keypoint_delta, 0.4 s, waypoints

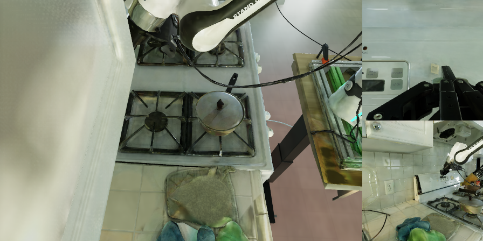R -187 493 521, -56 83 1, -3 -1 -100, 0. Camera 715, 0 85 53, 100 1 0

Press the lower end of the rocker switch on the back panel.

R492500491499499504498500504
